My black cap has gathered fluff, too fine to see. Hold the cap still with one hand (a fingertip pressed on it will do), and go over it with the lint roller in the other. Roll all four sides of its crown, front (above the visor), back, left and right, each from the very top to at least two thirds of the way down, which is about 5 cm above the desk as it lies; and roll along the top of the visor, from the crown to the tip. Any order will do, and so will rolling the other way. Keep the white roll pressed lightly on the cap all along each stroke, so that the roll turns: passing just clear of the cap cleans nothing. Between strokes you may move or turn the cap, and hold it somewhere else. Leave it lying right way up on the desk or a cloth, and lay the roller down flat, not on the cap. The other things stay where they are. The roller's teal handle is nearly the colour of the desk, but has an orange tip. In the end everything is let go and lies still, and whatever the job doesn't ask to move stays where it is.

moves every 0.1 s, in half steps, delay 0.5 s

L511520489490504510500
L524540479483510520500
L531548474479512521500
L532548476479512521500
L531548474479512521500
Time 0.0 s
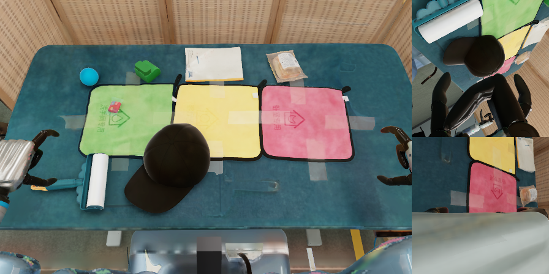C559 R599649330449571549502445583096e620586255 L410656332568566532507451587095e380586260

L531548474479512521500
L531548474479512521500
L532548476479512521500
L532554476479512521500
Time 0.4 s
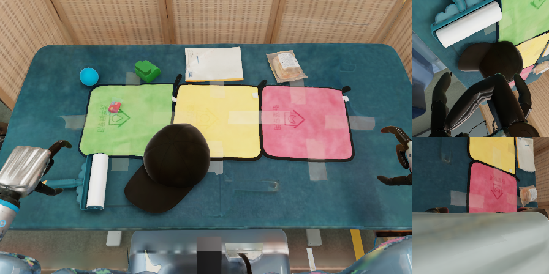C559 R599649330449571549502445583096e620586255 L415664327559578519519463591095e380584262

L531558477479510519500
L522542483486506511500
L518536487490504507500
L517538489492506509500
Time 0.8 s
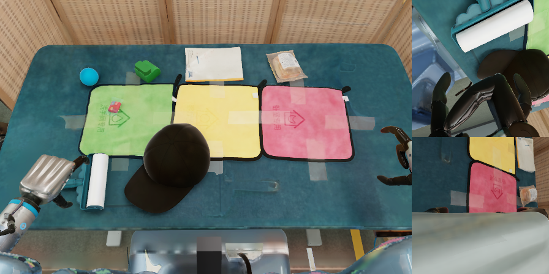C559 R599649330449571549502445583096e620586255 L421675322543590500533484593095e381584266

L517536489492506509500
L510526493493504507500
L508520494493502504500
L508518494496502504500
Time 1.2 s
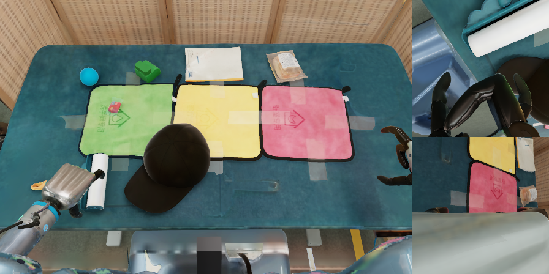C559 R599649330449571549502445583096e620586255 L425684318533594489539497592095e381587269

L510514496497502503500
L507512499497502503500
L504512499497502503500
L506512497497502503500
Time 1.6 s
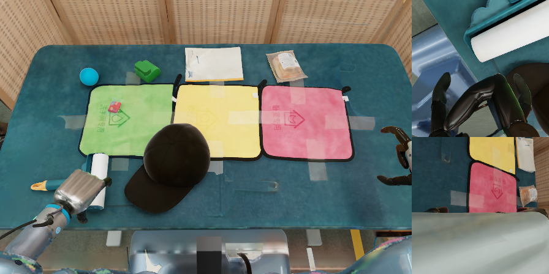C559 R599649330449571549502445583096e620586255 L427690316527595483542504591095e382592271

L506512497496502504500
L506510497
L506504500
hold
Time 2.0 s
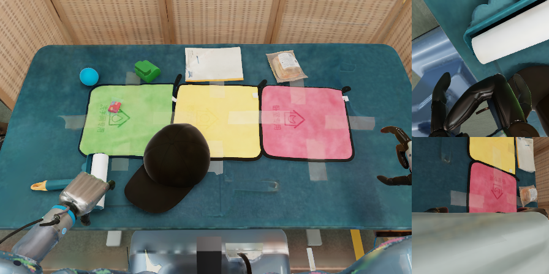C559 R599649330449571549502445583096e620586255 L428693315524595481542508590095e383594272

hold
hold
L501520501
L503542503
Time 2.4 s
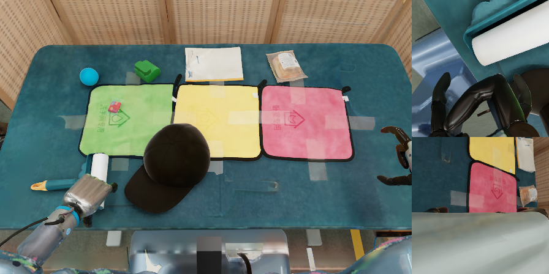C559 R599649330449571549502445583096e620586255 L429695314522595478543510590095e384597273

L510538504
L516524507
L527510515
L537502522
L546498528
L548498531
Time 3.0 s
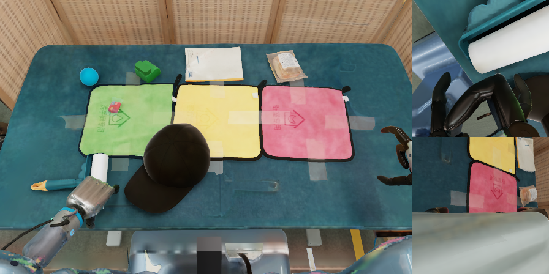C559 R599649330449571549502445583096e620586255 L430701315522595478543511590095e385601274

L555498532
L557498533
L555498532
L551498531
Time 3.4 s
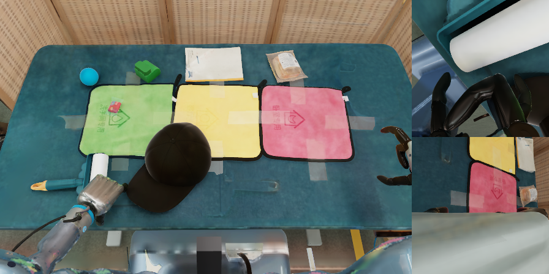C559 R599649330449571549502445583096e620586255 L435702318521595478543511589095e388605277

L547498526
L543498525
L500494531499502499500
L459488539497504497500
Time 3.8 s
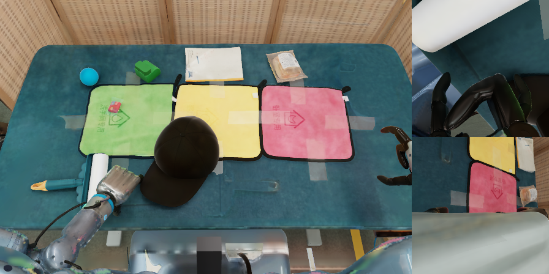C559 R599649330449571549502445583096e620586255 L446702325521595478543511590095e393611284

L451488558493508501500
L477490570489514500500
L493490550494510500500
L509494545494508500500
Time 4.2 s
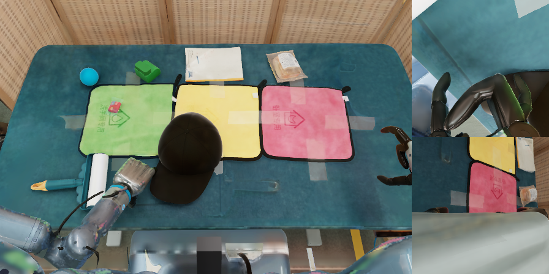C559 R599649330449571549502445583096e620586255 L454702330523594477544511589095e397610290

L526500554487510496500
L519494549493508499500
L536498527496506501500
L561504515496504499500
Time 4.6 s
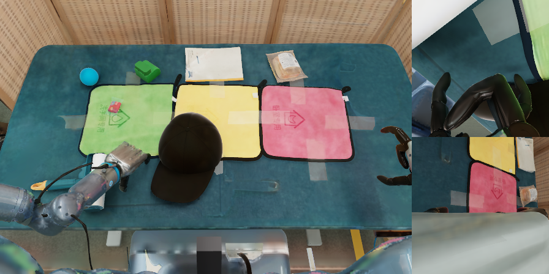C559 R599649330449571549502445583096e620586255 L447700341522593471549515586095e396600295

L548502485499506499500
L518502453500508500500
L509502442499508501500
L509502442499508501500
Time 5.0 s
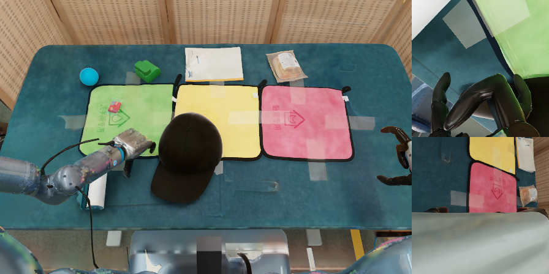C559 R599649330449571549502445583096e620586255 L450700350521591465553520582095e400595302

L518502445500506500500
L522504446499506499500
L531504452499508499500
L532502456500508500500
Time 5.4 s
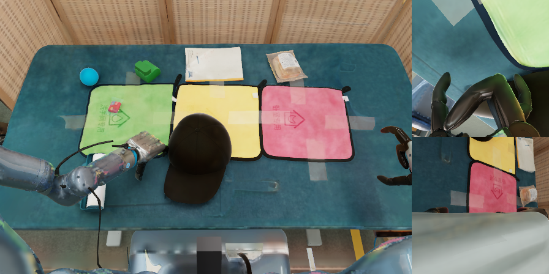C559 R599649330449571549502445583096e620586255 L459700344519591463558520579095e404596305

L536502460499506499500
L535500470499506499500
L530500479
L517500489
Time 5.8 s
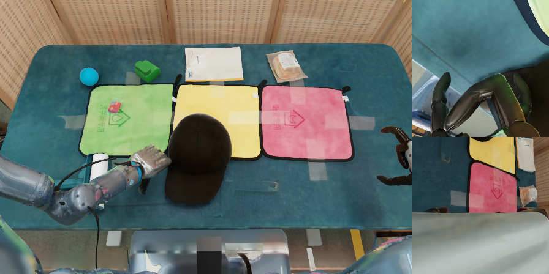C559 R599649330449571549502445583096e620586255 L464700335517591462563520575095e404598304

L514500491500502500500
L515500493501504501500
L518500490
L514500491
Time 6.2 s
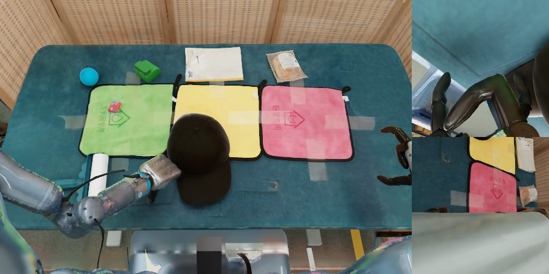C559 R599649330449571549502445583096e620586255 L471700327515591461566520572095e407602305

L513500493499502501500
L511500494
L513498496499502499500
L513498496
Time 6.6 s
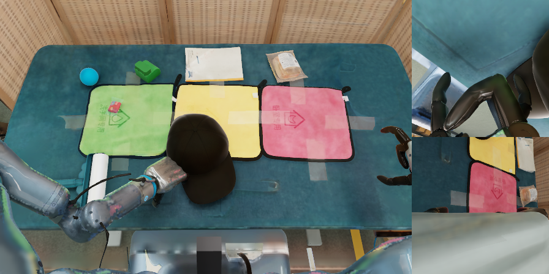C559 R599649330449571549502445583096e620586255 L474700326514591461567520571095e409604306

L508500497
L504500499
hold
hold
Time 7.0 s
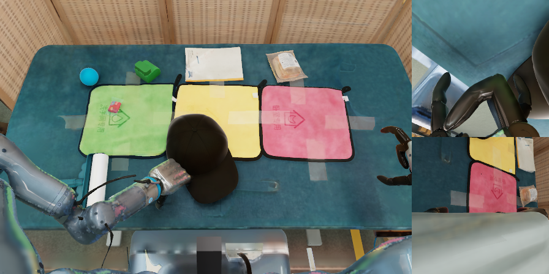C559 R599649330449571549502445583096e620586255 L476700325513591460568521570095e411605307

L518500501507508504500
L535500501514516508500
L544502501514518508500
L541502507514516508500
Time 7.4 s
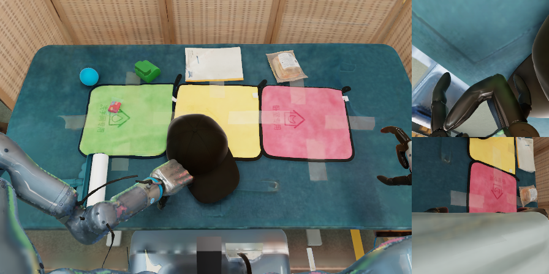C559 R599649330449571549502445583096e620586255 L477700324514590460568521570095e412605308

L535502510514514508500
L531502508511512506500
L524500510509510506500
L506496503504506504500
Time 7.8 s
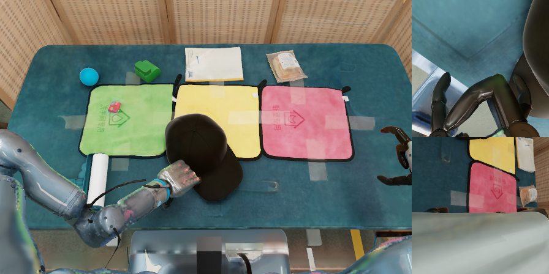C559 R599649330449571549502445583096e620586255 L482700325507593465573519566095e417607309

L491494497
L484494496
L483496497
L483498497
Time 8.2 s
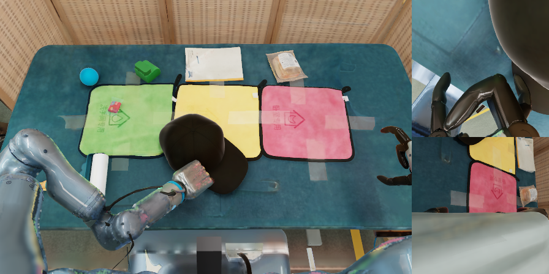C559 R599649330449571549502445583096e620586255 L489701327499596473578517560095e424610311

L483498497
L484498496
L489498497
L493500499
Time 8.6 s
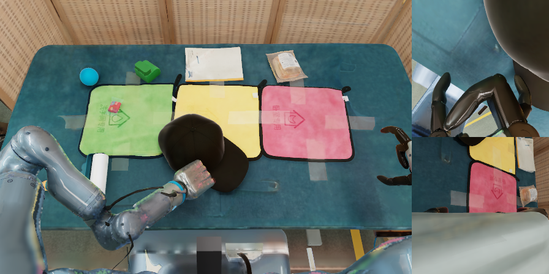C559 R599649330449571549502445583096e620586255 L488699326498597475579517559095e425609312

L496502499
L496502499
L496502499
L496502499
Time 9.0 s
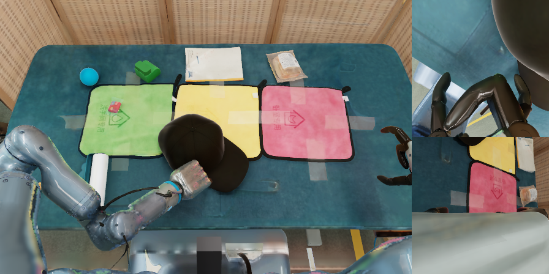C559 R599649330449571549502445583096e620586255 L486698326498597475579517559095e423608312

L496502499
hold
hold
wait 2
L472488503501492496493
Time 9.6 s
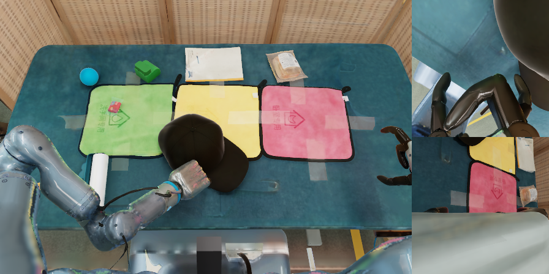C559 R599649330449571549502445583096e620586255 L486698326498597475579517559095e422608312

L445476505501484493493
L432474509501480496500
L436474508501480496492
L435474506501480496492
L435474506501482496500
L434478508503482494492
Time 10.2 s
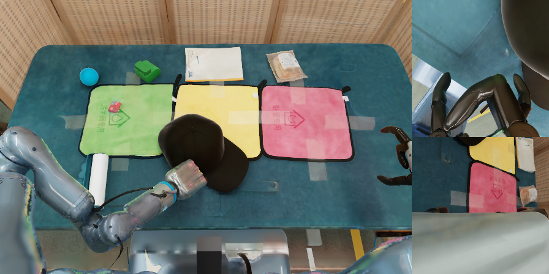C559 R599649330449571549502445583096e620586255 L480696326502597475576515564091e418607310

L431482508503480494492
L431486505501480496500
L432486506500480494492
L429488506500480494491
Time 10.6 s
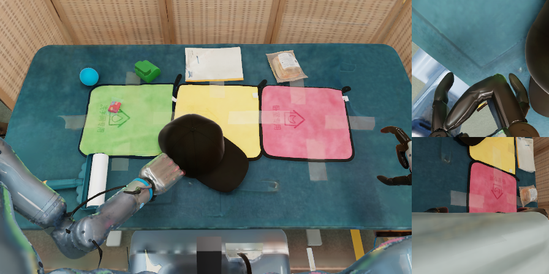C559 R599649330449571549502445583096e620586255 L469691327508597476567512573083e408603306

L431488505501480496500
L431492505501480496493
L429492506503480494493
L429494506501482496500
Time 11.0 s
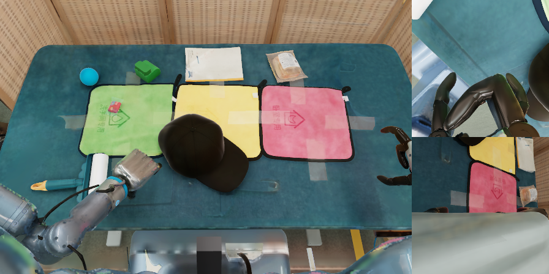C559 R599649330449571549502445583096e620586255 L455688329516596479557509582073e399598299

L429498506501482496500
L428500508501480496495
L429502506501480496495
L431500508501480496494
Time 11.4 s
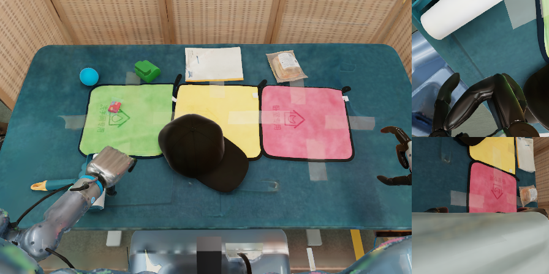C559 R599649330449571549502445583096e620586255 L439685330525595483542505591061e391592291

L428500508501480496500
L431500508501480496500
L431504508501480496500
L429506509501480496500
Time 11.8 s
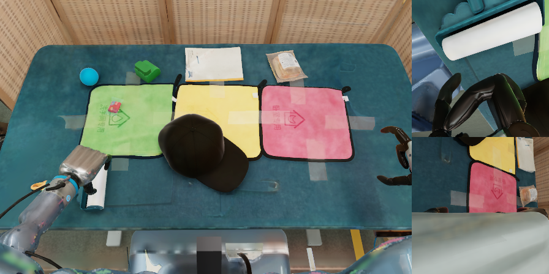C559 R599649330449571549502445583096e620586255 L427685331531594487530503595058e387587286

L431508508501482496500
L443518506501486496495
L458526503501488499495
L470528502500492497500
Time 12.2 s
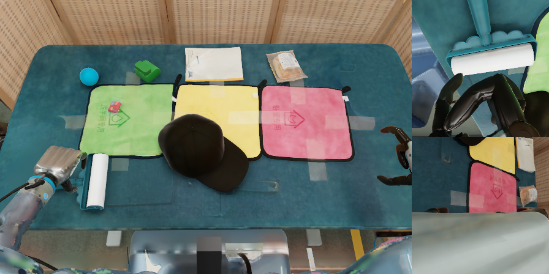C559 R599649330449571549502445583096e620586255 L412685333537593493515501599053e385584281

L477522503500492497500
L480516503
L487514504501496499500
L489512503501496499500
